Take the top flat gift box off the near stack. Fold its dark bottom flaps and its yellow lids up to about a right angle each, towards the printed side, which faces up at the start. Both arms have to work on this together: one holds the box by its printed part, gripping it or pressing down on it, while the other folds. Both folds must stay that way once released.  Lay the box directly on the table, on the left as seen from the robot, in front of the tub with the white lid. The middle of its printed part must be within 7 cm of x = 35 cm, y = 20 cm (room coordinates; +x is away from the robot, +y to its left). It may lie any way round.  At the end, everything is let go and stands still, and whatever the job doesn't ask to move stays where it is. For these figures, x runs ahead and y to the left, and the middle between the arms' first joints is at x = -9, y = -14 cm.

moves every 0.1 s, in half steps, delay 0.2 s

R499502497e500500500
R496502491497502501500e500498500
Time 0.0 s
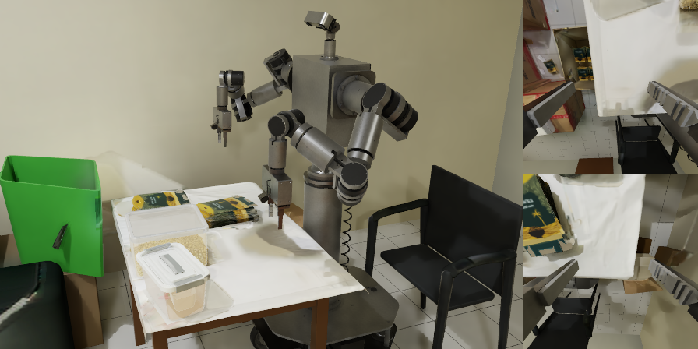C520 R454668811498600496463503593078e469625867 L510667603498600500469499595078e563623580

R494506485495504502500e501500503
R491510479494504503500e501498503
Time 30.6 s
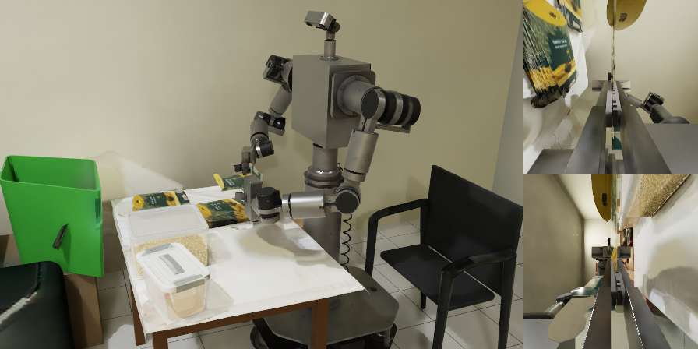C520 R482676728492500400500600500016e498651862 L481676701466501594499400501002e567657621

hold
hold
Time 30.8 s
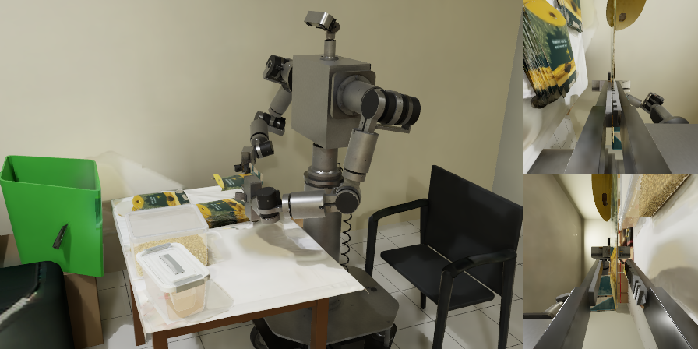C520 R482676728492501400500600501025e498651862 L481676701466501594499400501002e567657621

hold
R497494510500500500525 L503494490
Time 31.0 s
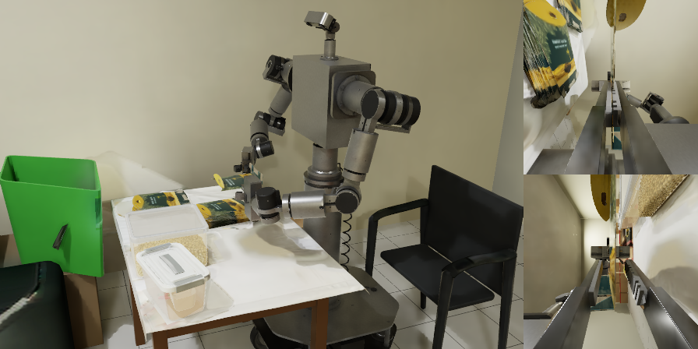C520 R482676728492501400500600501025e498651862 L481676701466501594499400501002e567657621

R494488519500500500525 L508488482
R493486521500500500535 L509486480
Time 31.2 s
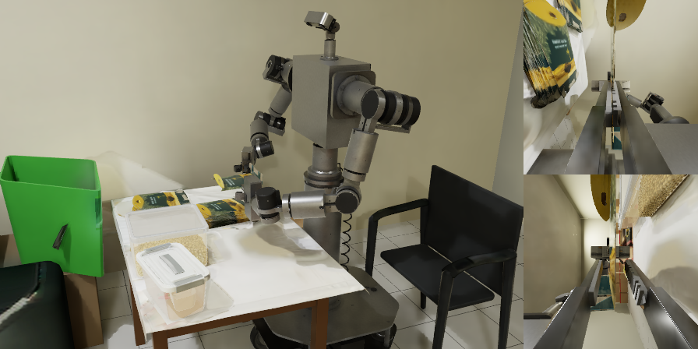C520 R482675730492501400500600501047e497651863 L481675700466501594498400500002e567657620

R493486521500500500528 L507486479
R492486523500500500508 L507486479
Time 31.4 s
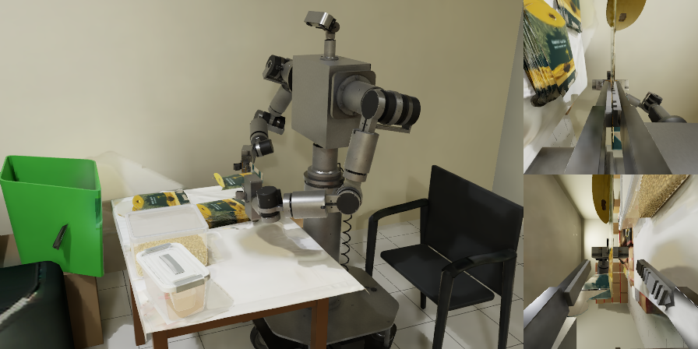C520 R482674731492501400500600501070e497650865 L482673698466501594499400500002e568657619

R490486522 L507488479
R494492510 L505494487
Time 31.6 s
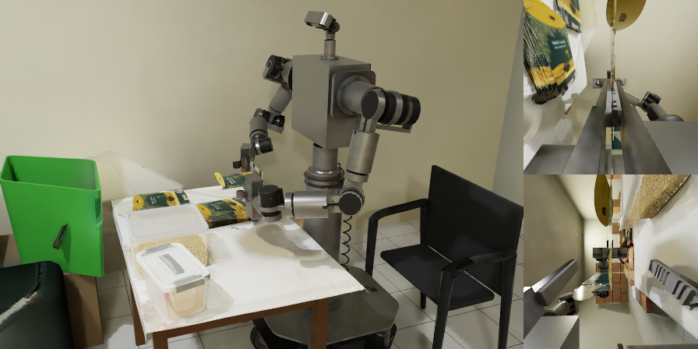C520 R480673734492501400501600501079e496648868 L483671695466501594499400500002e570656616

L502498497
hold
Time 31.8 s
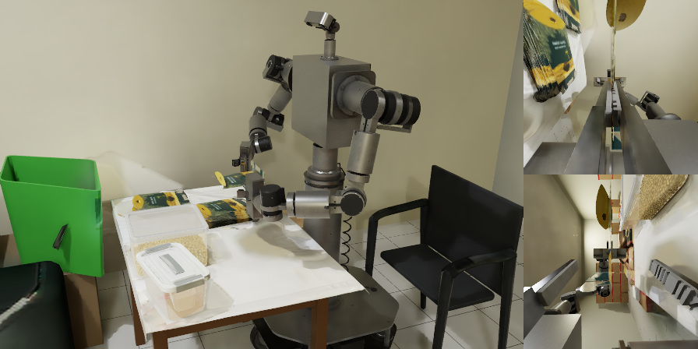C520 R480672735492501400501600501079e496647869 L483671694466501594499400501002e570656616

hold
hold
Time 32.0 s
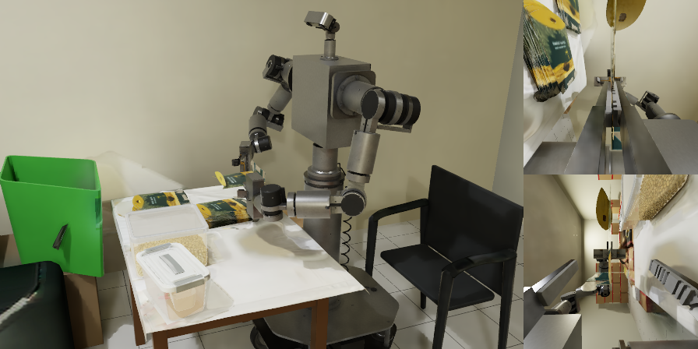C520 R480672735492501400501600501079e496647869 L483671693465501594498400500002e571656615

L497514480498494499499e514504496
L491546426495478493499e543510489
L492584363490462485499e578514479
L509612308484450480499e606512474
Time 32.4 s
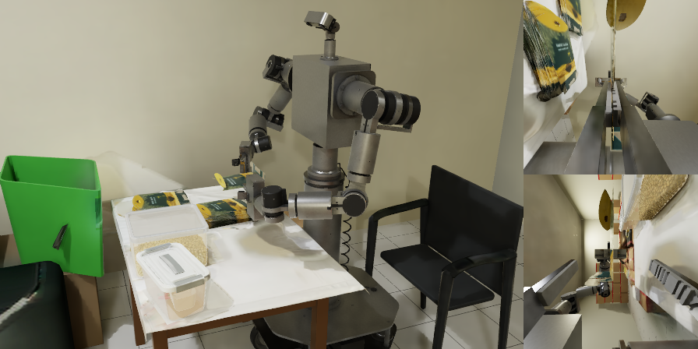C520 R480672735492501400501600501079e496647869 L482677682455505589495400503002e577658614

L536624271479444477499e622504474
L565618259473446478499e622494474
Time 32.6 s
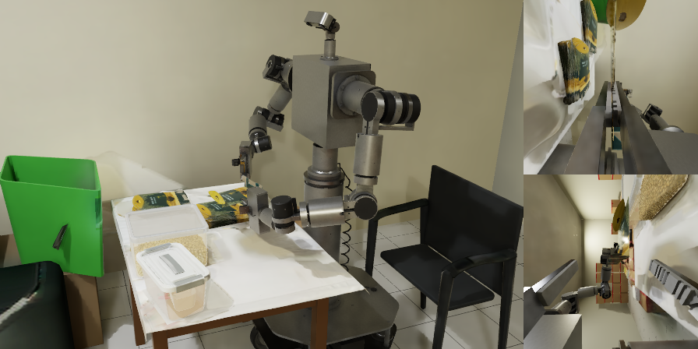C520 R480672735492501400501600501079e496647869 L482687666443512581488401506002e586658612

L581594280471454482499e608486478
L578564324475464484499e587482484
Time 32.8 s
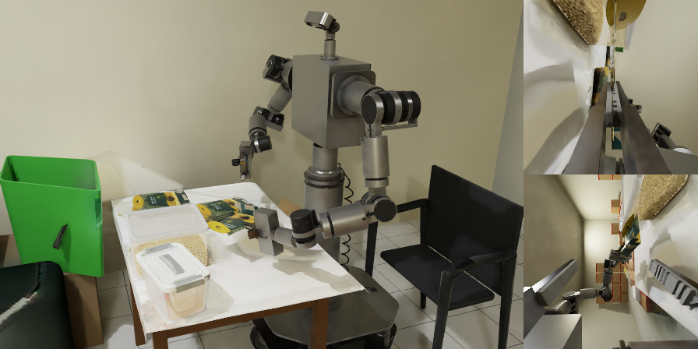C520 R480672735492501400501600501079e496647869 L489700640429524566478403512002e598658609

L552534394484478489499e552488492
L521512462493494496499e520494497
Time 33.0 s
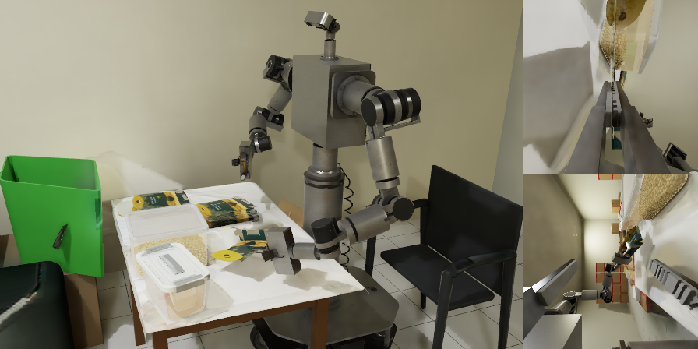C520 R480672735492501400501600501079e496647869 L498707619422535552469406518002e607656607

L505502496
hold
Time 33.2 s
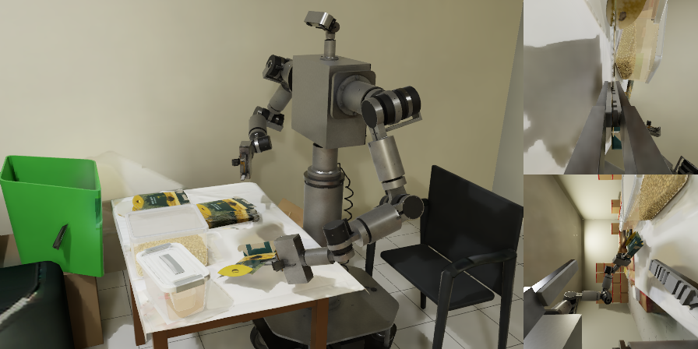C520 R480672735492501400501600501079e496647869 L500709614421538549467408520002e611656607

hold
hold
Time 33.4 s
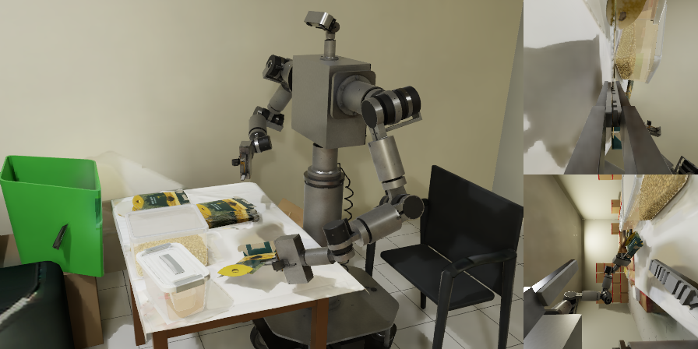C520 R480672735492501400501600501079e496647869 L500708615421538549468407520002e610656607

L500510500
L500518500
L498520499
L498520499
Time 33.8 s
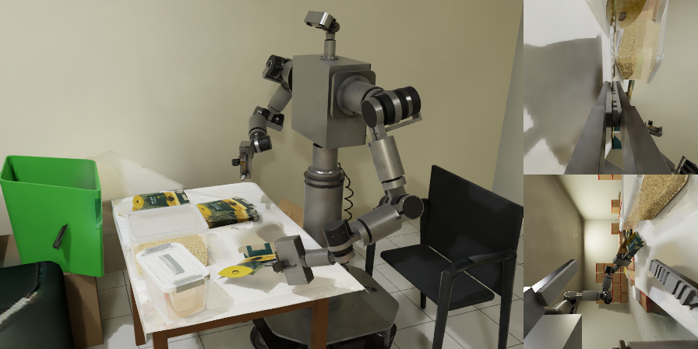C520 R480672735492501400501600501079e496647869 L501710614422538549468408520002e610656607

L500518500495498493514
L500520500491500483512
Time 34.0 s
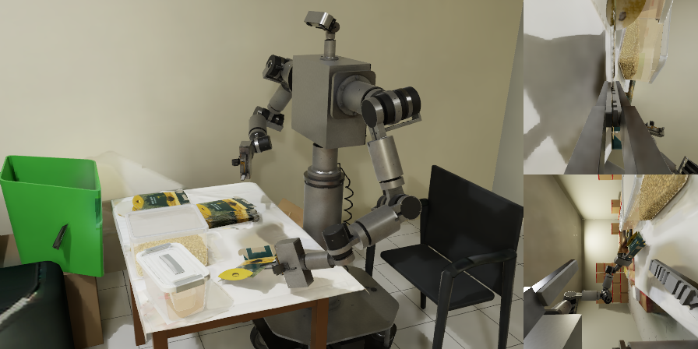C520 R480672735492501400501600501079e496647869 L500713614422538549468408520002e609656607

L503522499487502482508
L503522499486500481505
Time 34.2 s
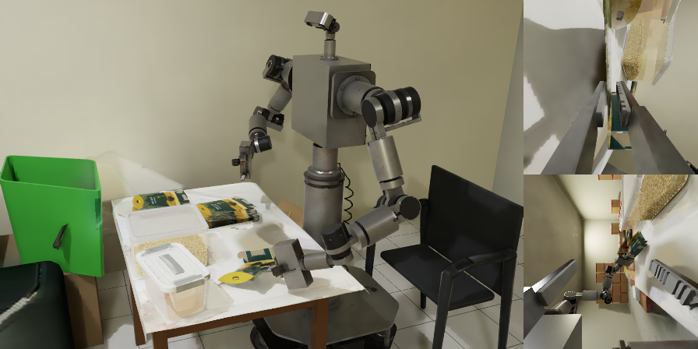C520 R480672735492501400501600501079e496647869 L500715615424544548462410522014e609656606

L504524497485500478507
L505522496484502480506
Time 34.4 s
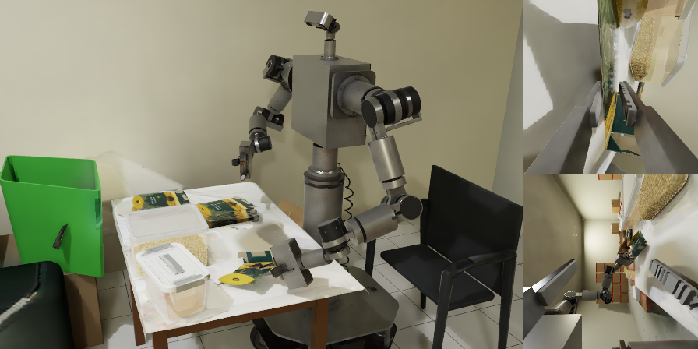C520 R480672735492501400501600501079e496647869 L500718614428553545455415526019e609654603

L512510491490502490500
L518502487
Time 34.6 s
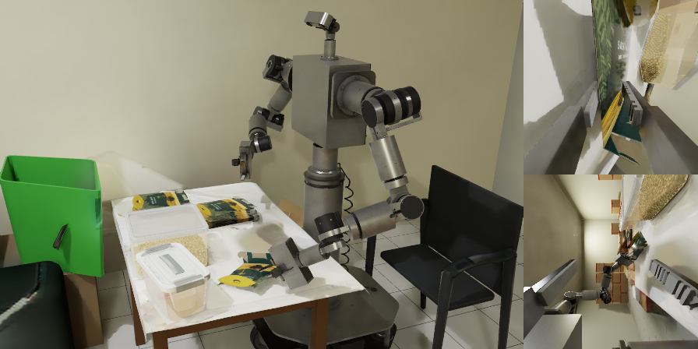C520 R480672735492501400501600501079e496647869 L502720614433561542447421532024e610653601

L520500488
L520498488
